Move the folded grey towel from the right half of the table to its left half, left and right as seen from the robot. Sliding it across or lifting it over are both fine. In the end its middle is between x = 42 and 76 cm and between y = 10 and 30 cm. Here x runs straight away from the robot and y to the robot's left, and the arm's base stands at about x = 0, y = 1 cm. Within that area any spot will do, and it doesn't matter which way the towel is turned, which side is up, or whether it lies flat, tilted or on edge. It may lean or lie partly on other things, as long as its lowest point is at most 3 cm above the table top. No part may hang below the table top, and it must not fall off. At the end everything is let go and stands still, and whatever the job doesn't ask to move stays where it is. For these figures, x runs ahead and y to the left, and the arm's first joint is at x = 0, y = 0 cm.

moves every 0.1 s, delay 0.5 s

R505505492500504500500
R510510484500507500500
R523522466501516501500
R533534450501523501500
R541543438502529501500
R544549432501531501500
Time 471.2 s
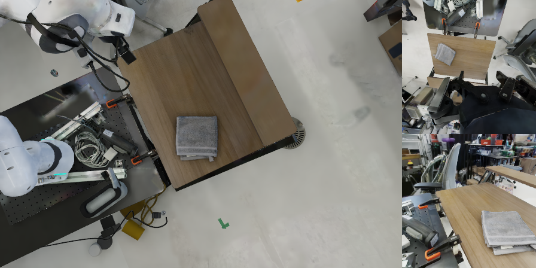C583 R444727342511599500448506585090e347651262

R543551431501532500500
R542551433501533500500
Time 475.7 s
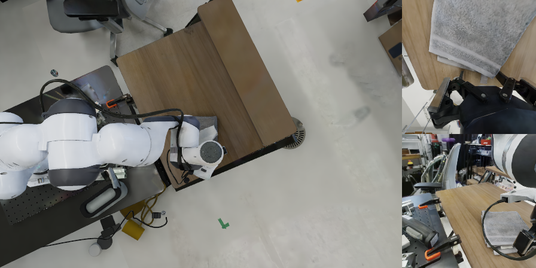C583 R508833267500600500592500538090e423687267

R460492564
R460493563
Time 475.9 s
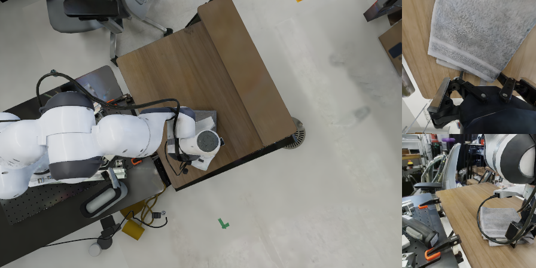C583 R504835278500600500592500538090e422686273

R461493562
R462493562
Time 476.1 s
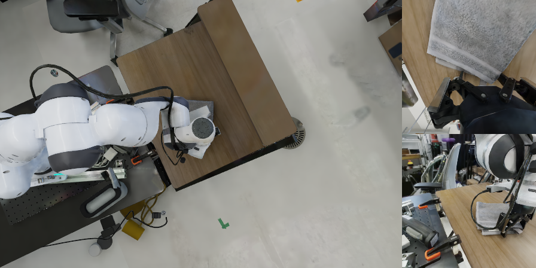C583 R499835290500600500592500538090e420685278

R463493562
R465494557
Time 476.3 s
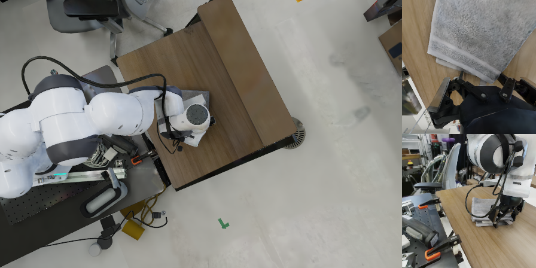C583 R496834298500600500592500538090e418684281

R467494552
R474495538
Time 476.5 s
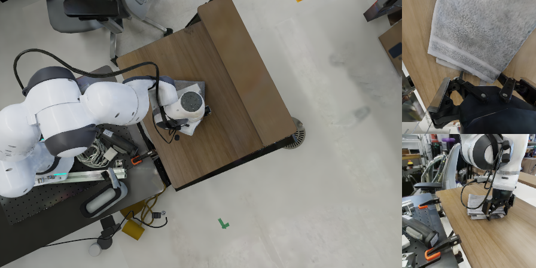C583 R491834308500600500592500538090e416683286

R481495527
R489495512
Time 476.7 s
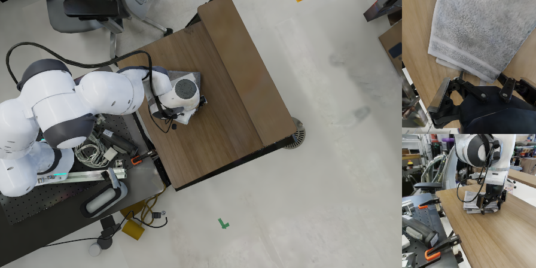C583 R486834321500600500592500538090e413683292

R494496502
R497496497
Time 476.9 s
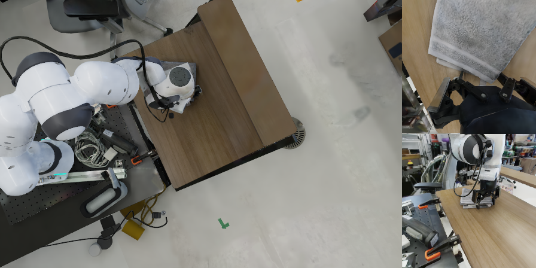C583 R482834329500600501592500538090e411683295

R498496496
R497496497
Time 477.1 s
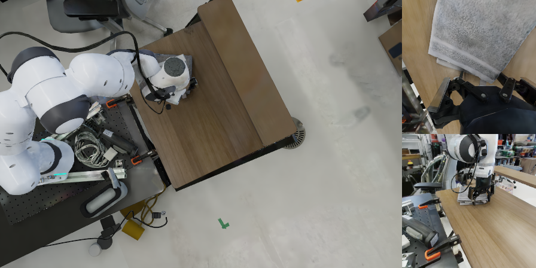C583 R478834336500600501592500538090e409683298

R496496498
R496496499
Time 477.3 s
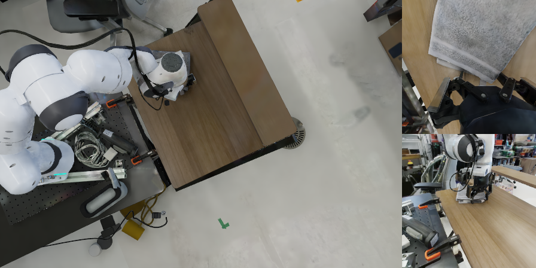C583 R477834339500600501592500538090e408683299

R496496499
R496497498
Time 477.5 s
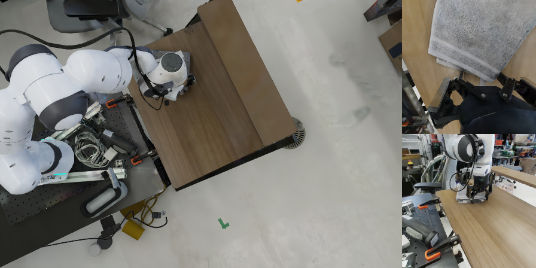C583 R477834338500600500592500538090e408683300

R495498497
R496499497
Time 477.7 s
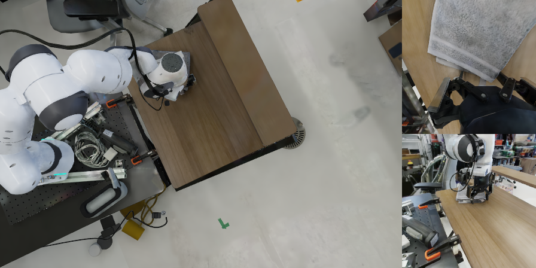C583 R477834338500600500593500538090e408683300

R497499498
R498500499
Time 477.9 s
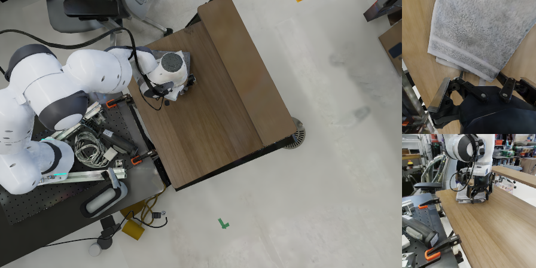C583 R477833338501600500592499538090e408682300

hold
hold
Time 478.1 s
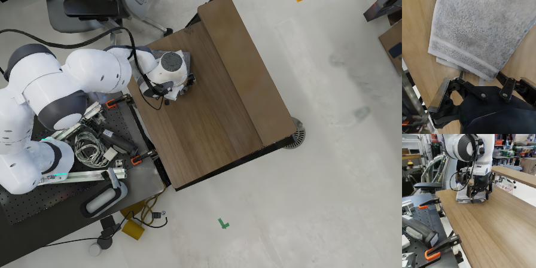C583 R477833338501600500592499538090e408682300

hold
hold
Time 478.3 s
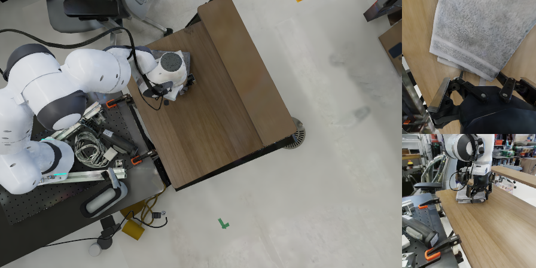C583 R476833338500600500592500538090e408682300

hold
R503495494
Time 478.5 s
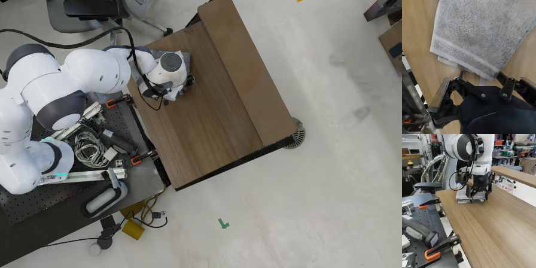C583 R476833338500600500592500538090e407682299

R506489488
R509472481
R510457476
R508443479
R505435482
R501442488
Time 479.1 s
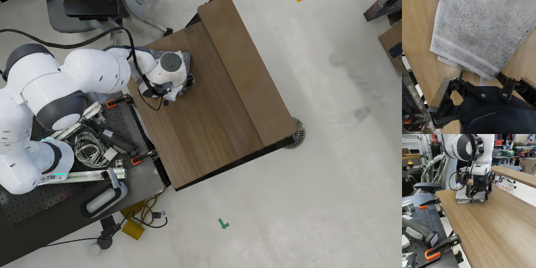C583 R476832337500600500593500538090e407681299

R498453492
R498473494500497500500
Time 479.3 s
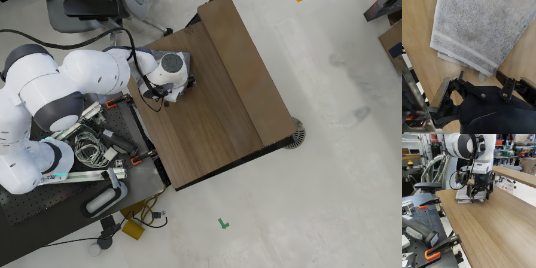C583 R478828334500600499593500537090e406679297

R499489494499497500500
R501499494499497499500
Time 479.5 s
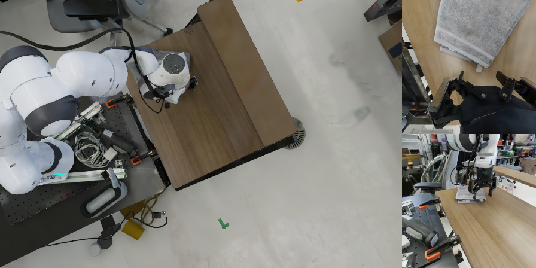C583 R480822332500600499593500536090e404675295

R503503495498497499500
R504503495498497499500
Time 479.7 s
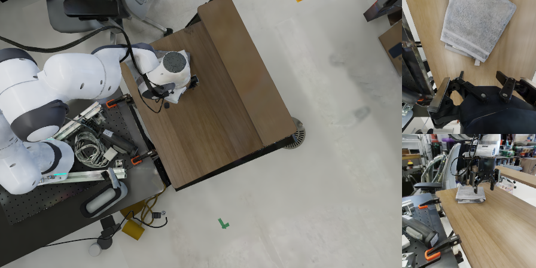C583 R480811331499600501593500536090e399670291

R505502496499497499500
R505501497
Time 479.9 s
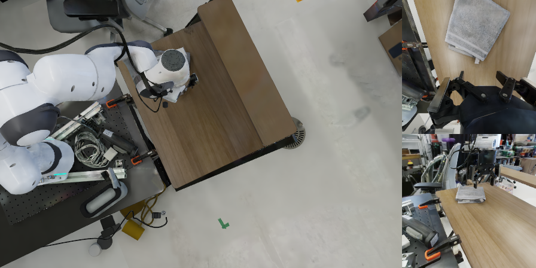C583 R479807331499600501593501536090e397667289

R505501498
R504501499
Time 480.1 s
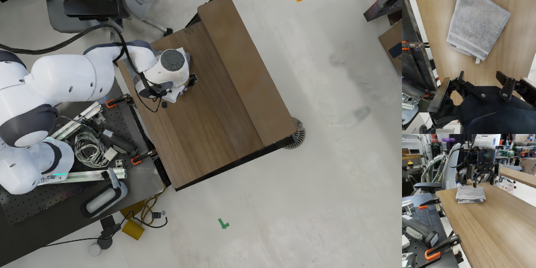C583 R478807331499600501593501536090e397667289

R503501501
R503501502
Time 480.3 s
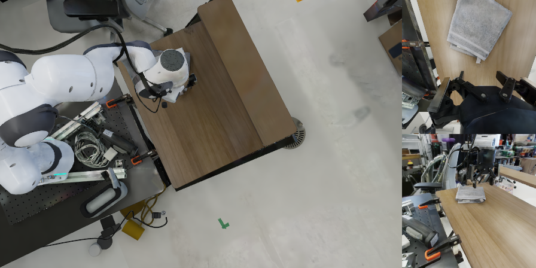C583 R478807330499600500593501537090e397667289

R502501503
R502501503
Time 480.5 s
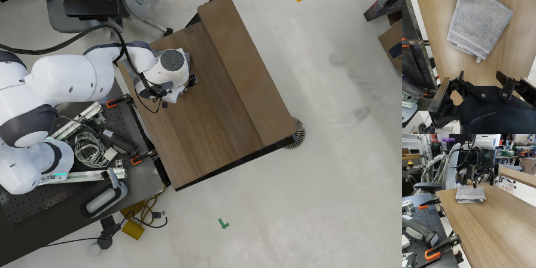C583 R479807330499600500593501538090e397667289

R502501503
R503501503
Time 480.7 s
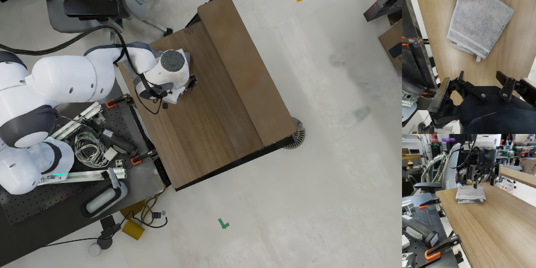C583 R479807329499600500592501538090e397667289

R503501502
R502501501
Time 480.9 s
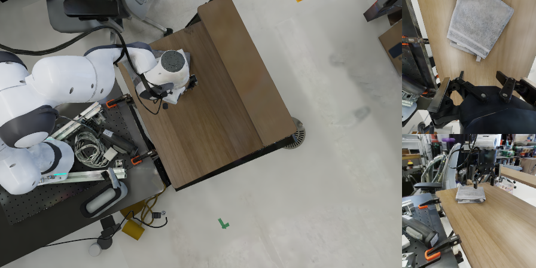C583 R479807329499600500592501538090e397667289

R502502501
R501502500
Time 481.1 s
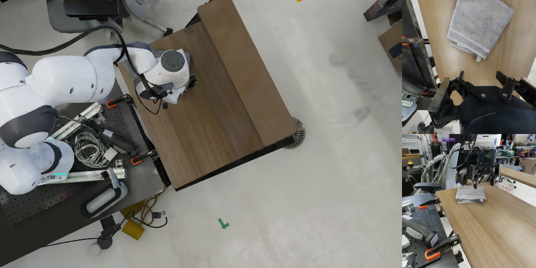C583 R479807329499600500592501539090e397667289

hold
hold
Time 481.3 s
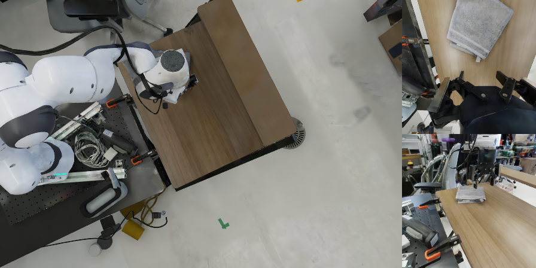C583 R479807329499600500592501539090e397667289

hold
hold
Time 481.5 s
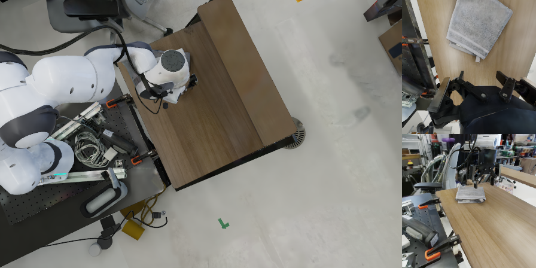C583 R479807329499600500592501539090e398667289

hold
hold
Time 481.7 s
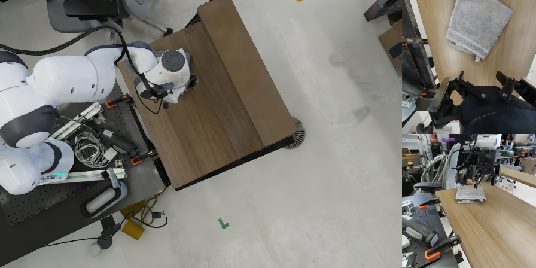C583 R480808329499600500592501539090e398667289

hold
hold
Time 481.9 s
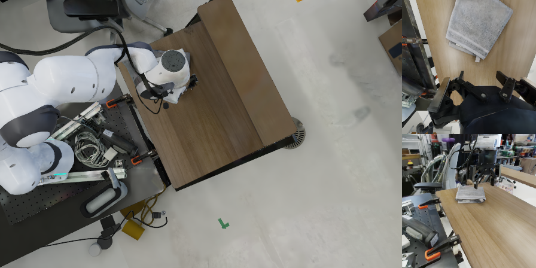C583 R480808329499600500592501539090e398668289

hold
hold
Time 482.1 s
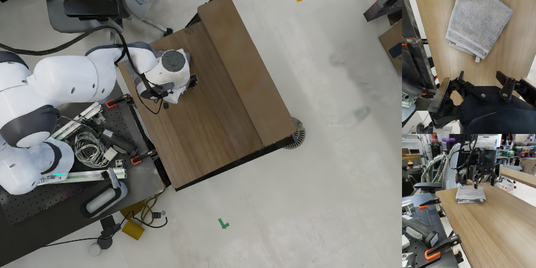C583 R480808329499600500592501539090e398668289

hold
hold
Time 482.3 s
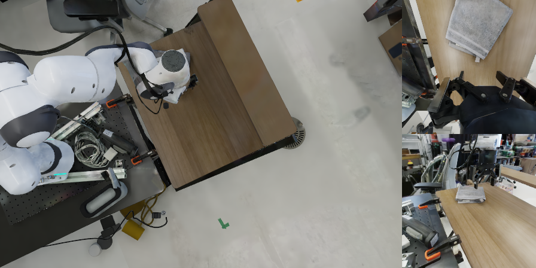C583 R480808329499600500592501539090e398668289

hold
hold
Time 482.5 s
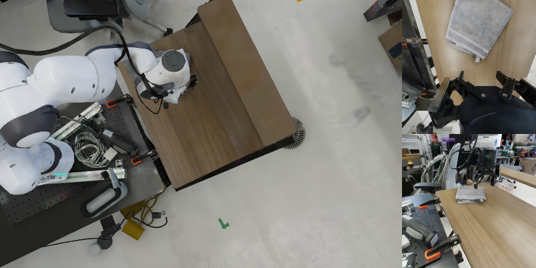C583 R480808329499600500592501539090e398668289

hold
hold
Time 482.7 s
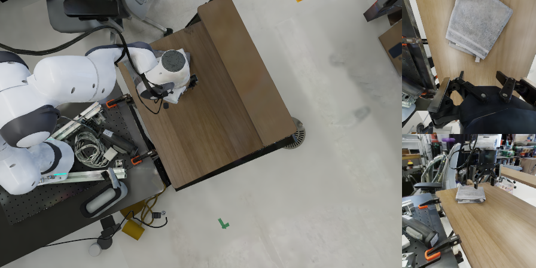C583 R480808329499600500592501539090e398668289

done
